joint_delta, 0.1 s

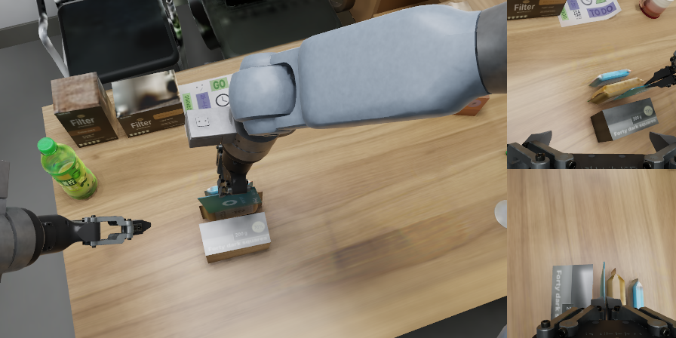R joints -105 -78 67 103 99 -28 -28, 422 17 170, 2 25 -97, 100 -8 0, 3. L joints 70 66 -19 -123 -141 22 30, 387 179 246, 23 -49 -84, -39 -84 38, 103. Camera 119 51 899, 41 -13 -90, -30 -96 0

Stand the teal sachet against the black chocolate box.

R460489491498497517534497
